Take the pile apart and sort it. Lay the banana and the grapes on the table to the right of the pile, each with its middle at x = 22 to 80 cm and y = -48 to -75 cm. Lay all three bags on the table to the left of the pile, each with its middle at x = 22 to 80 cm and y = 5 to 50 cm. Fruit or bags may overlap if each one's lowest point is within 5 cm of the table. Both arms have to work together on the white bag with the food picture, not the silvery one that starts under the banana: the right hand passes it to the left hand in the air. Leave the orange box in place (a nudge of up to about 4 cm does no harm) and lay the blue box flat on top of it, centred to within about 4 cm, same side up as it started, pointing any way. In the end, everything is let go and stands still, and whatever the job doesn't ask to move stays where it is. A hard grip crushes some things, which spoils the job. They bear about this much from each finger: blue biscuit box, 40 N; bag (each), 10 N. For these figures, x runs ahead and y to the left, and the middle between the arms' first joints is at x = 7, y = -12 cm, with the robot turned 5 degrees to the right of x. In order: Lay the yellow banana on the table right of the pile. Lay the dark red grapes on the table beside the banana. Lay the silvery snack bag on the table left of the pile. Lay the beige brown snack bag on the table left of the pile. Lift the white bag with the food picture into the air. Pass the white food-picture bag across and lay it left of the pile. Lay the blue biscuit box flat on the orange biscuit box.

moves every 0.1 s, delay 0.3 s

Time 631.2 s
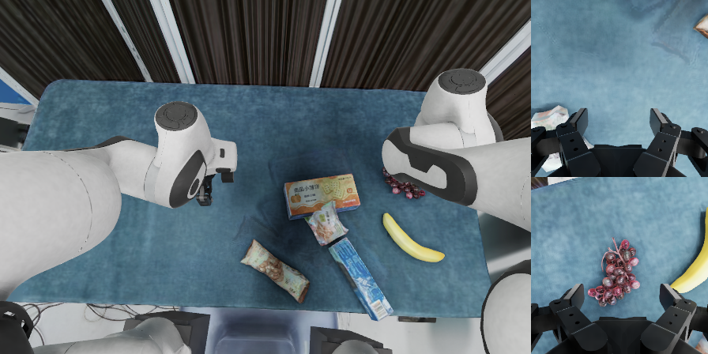C569 R597685329519598494472499404085e563556239 L462691316499600498500498400070e434550236

L561487435501526498500
L562487434500526498500
L563487435499526498500
L558487438499524497500
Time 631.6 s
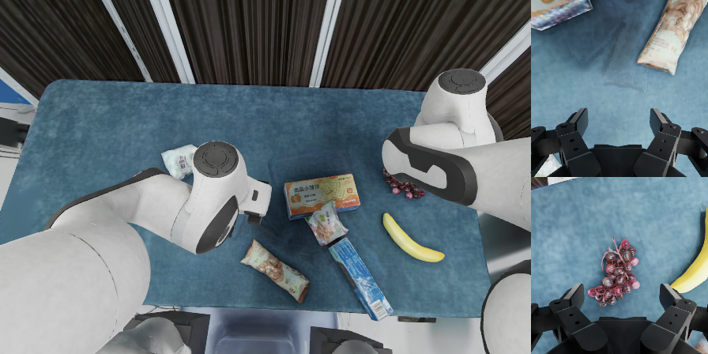C569 R597685329519598494472499404085e563556239 L479688297499600500475500403070e437549221

L553488442498522497500
L541490454498518497500
L532492465498514498500
L522493479497509497500
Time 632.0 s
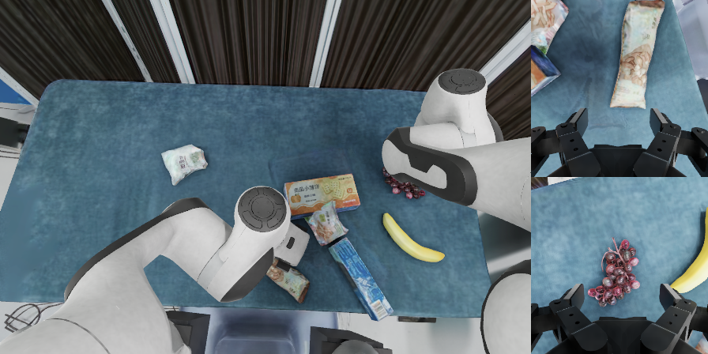C569 R597685329519598494472499404085e563556239 L496686278498600502452501412070e436550211

L516494488497505497500
L512494493496503497500
L511494494496503497500
L511494494496503497500
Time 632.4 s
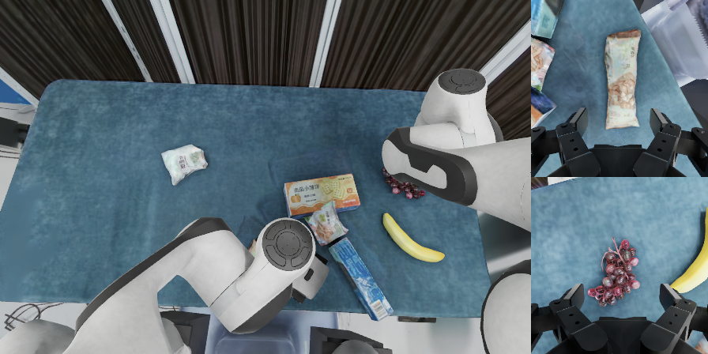C569 R597685329519598494472499404085e563556239 L503685268498600503442501418070e435550207

L511494494496502497500
L510494495497502498500
L508496496
L505498497
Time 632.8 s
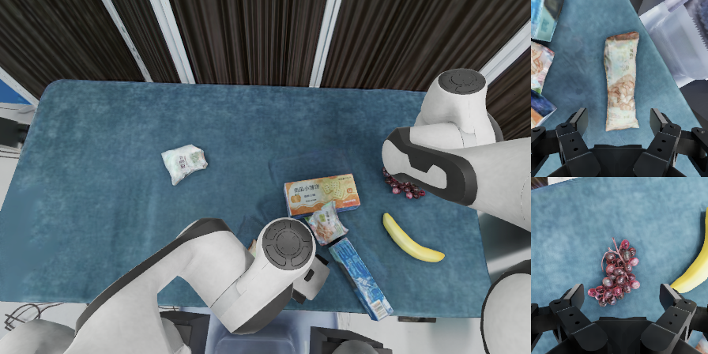C569 R597685329519598494472499404085e563556239 L503685268499600502441501419070e435550207

L502500498
hold
hold
hold
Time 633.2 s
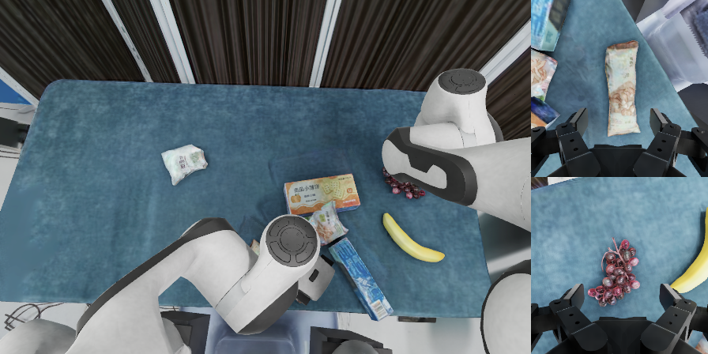C569 R597685329519598494472499404085e563556239 L506683267501600500440500420070e434550207

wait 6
L497515499500498500500
L496529498
L496547497500496500500
L497561496500494500500
L499563497500494500500
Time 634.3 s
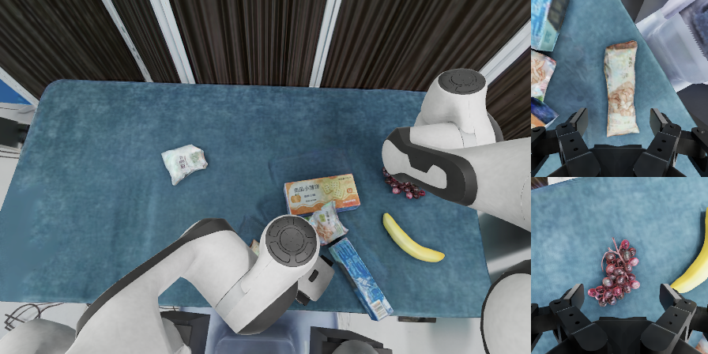C569 R597685329519598494472499404085e563556239 L505684266500600499440500420070e435550208

L503558496498495499500
L508547496497497498500
L511538497497497497500
L513529499497498496500
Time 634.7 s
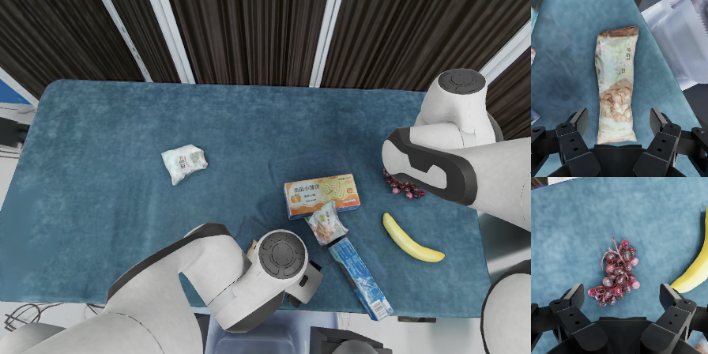C569 R597685329519598494472499404085e563556239 L501698266498600503443501418070e441550220

L514523501498498496500
L514515500498499497500
L514508499
L514503498
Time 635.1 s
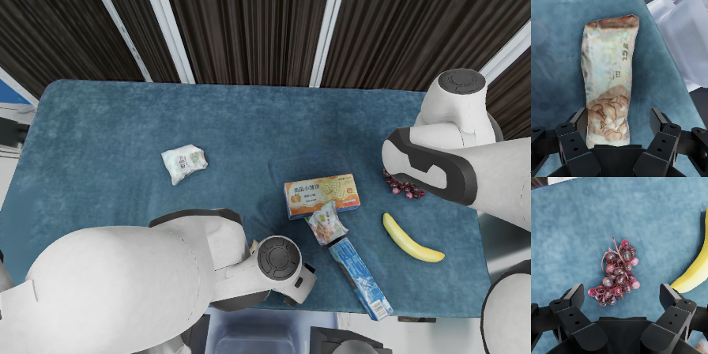C569 R597685329519598494472499404085e563556239 L500709266498600501445500417070e446553240

L513501499
L512501500
L512501500
L511501500
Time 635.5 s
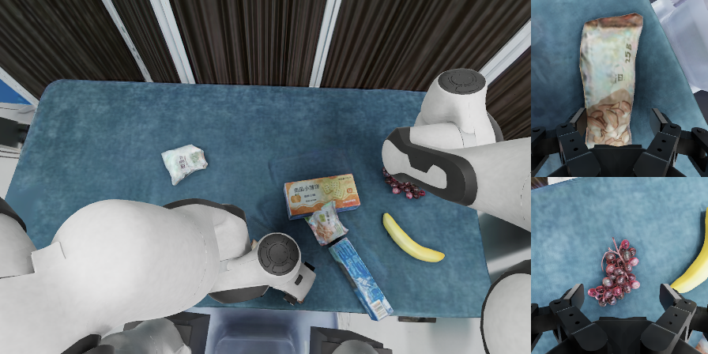C569 R597685329519598494472499404085e563556239 L501712265498600499445498416070e447555245

L507502499
L504502499
L501502499
hold
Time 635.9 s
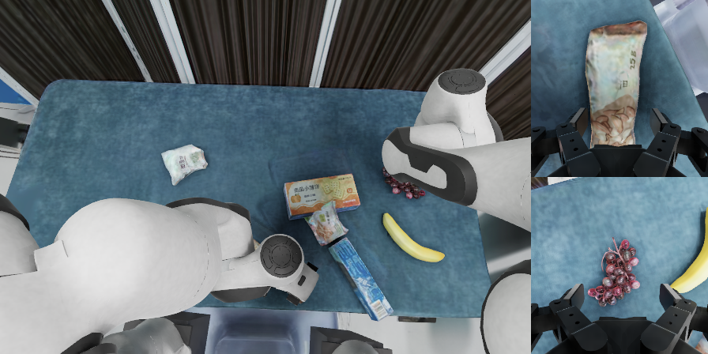C569 R597685329519598494472499404085e563556239 L503712266500600500445500416070e448555246

hold
L499499501
hold
hold
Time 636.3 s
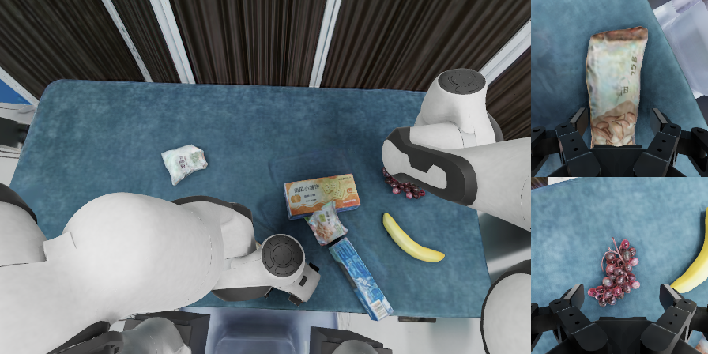C569 R597685329519598494472499404085e563556239 L504713265500600499445499416070e448556247

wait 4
L499499501501500500475
L499499501501500500475
L499499501501500500476
L499499500501500500491
hold
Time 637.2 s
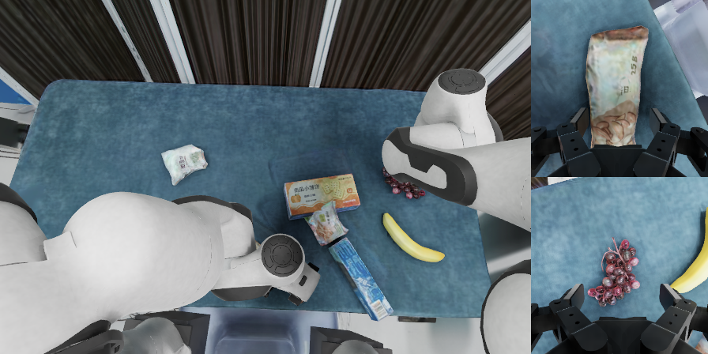C569 R597685329519598494472499404085e563556239 L504713265501600499445499416061e448556247

hold
hold
hold
hold
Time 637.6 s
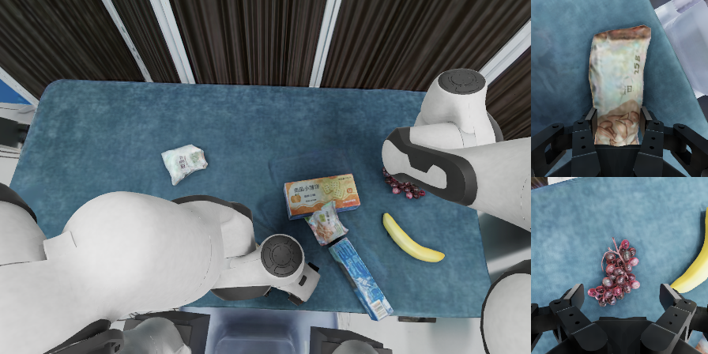C569 R597685329519598494472499404085e563556239 L504713265501600499445500416045e448556247

hold
hold
hold
hold
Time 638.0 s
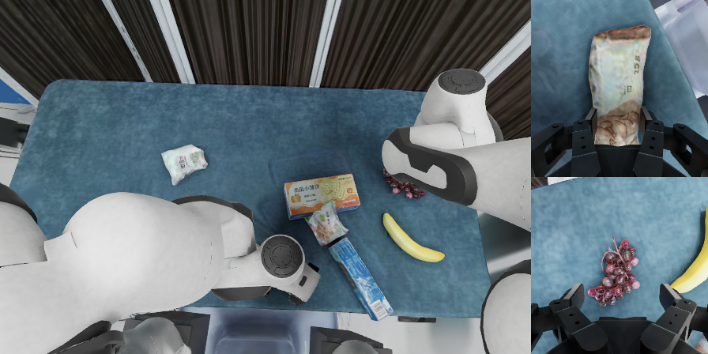C569 R597685329519598494472499404085e563556239 L504713265501600500445500416045e448555246

L499489500
L499478500
L498464500
L493453502
L489453503502502502500e485486404
L489456502502502502500e483491410
L492468500502502502500
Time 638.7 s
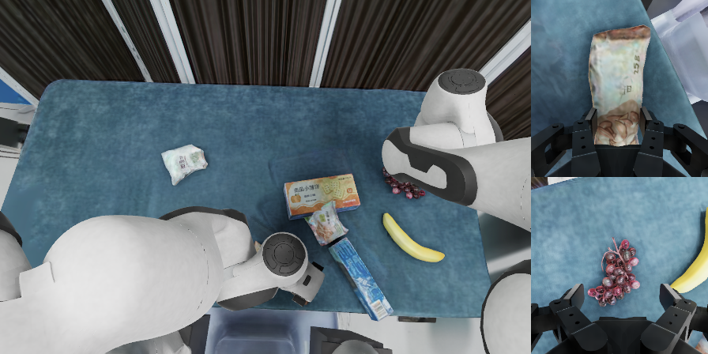C569 R597685329519598494472499404085e563556239 L506707265503600498447500415045e446553239

L496482496
L498495493
L499503490496502500500
L500505489495501500500
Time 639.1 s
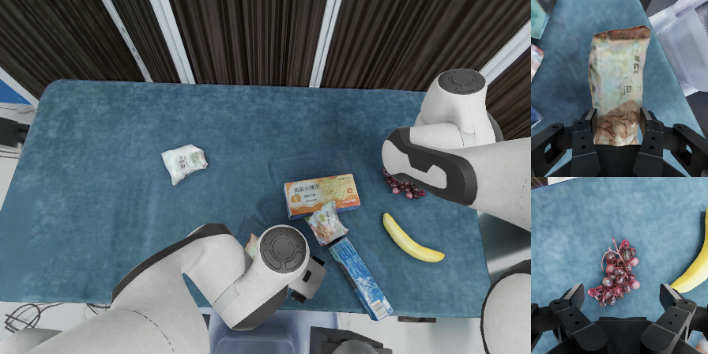C569 R597685329519598494472499404085e563556239 L504695267501600502447502416045e442550218

L501505489495501499500
L503504491495501499500
L503503495497501500500
L502502497
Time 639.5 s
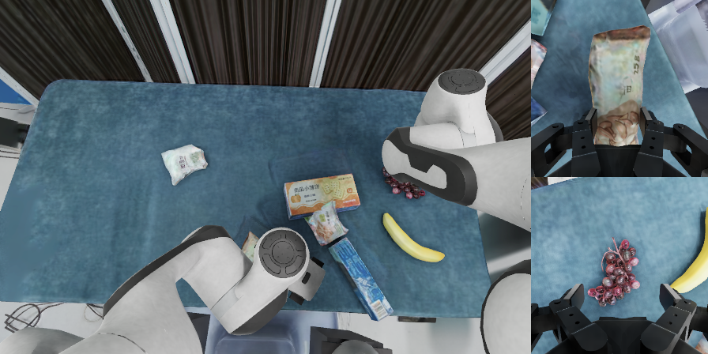C569 R597685329519598494472499404085e563556239 L503694267500600503446503416045e441550214

L503501499
L502501501
L502501502
L502500502
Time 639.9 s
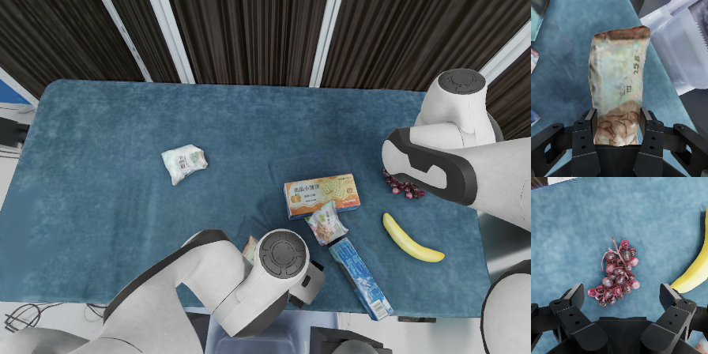C569 R597685329519598494472499404085e563556239 L503695265500600501445501417045e441550213

L503500502
L503499501
L502499500
hold
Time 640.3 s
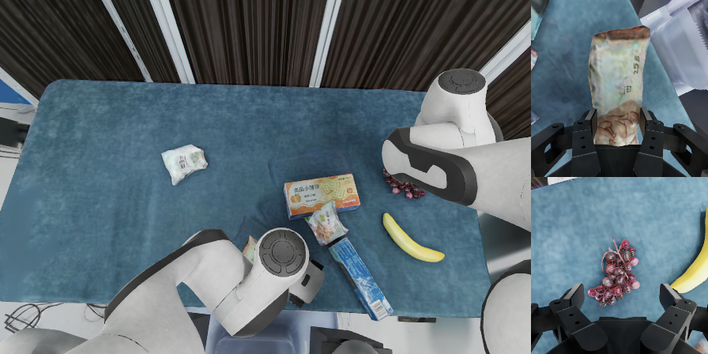C569 R597685329519598494472499404085e563556239 L503695265500600500445500416045e441550214

hold
hold
hold
L495500511
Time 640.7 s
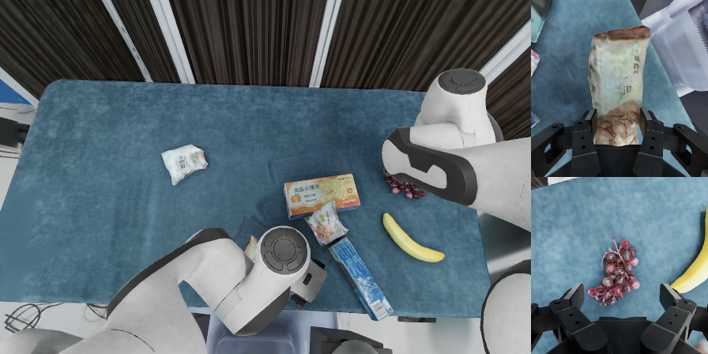C569 R597685329519598494472499404085e563556239 L504695265500600500445500416045e441550215

L491501522
L476502540500499500500
L463503554
L449504563500498500500
L440506566
L433506562
L430507558
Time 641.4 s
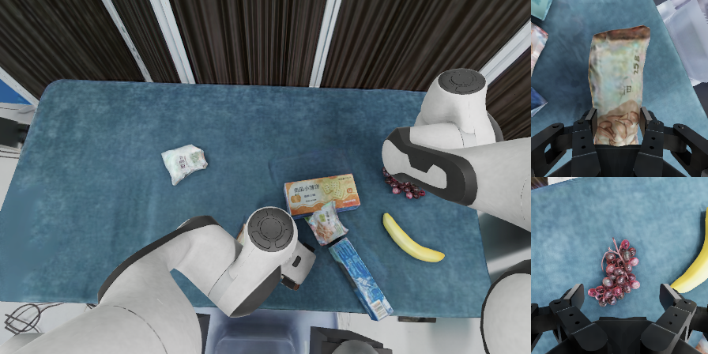C569 R597685329519598494472499404085e563556239 L497695275501600500446500416045e441550218

L426506551501500500500
L424506546
L421505539502500500500
L418505534
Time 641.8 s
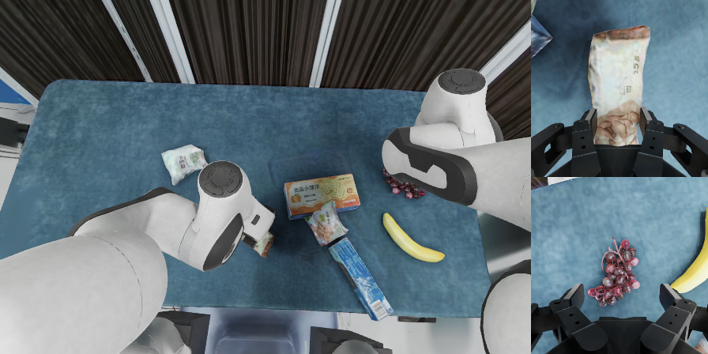C569 R597685329519598494472499404085e563556239 L477695294501600498448499414045e439550225

L415505526502500501500
L413505520
L412505513502500501500
L411505507
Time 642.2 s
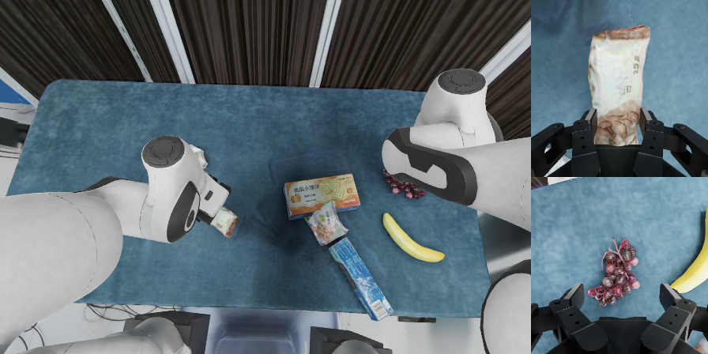C569 R597685329519598494472499404085e563556239 L453696306502600498449499414045e435549231

R490499496499491501500 L411505499502500502500
R479498492499481502500 L410505493
R462497484497466504485 L412505485501500502500
R447495476497455505485 L413505480
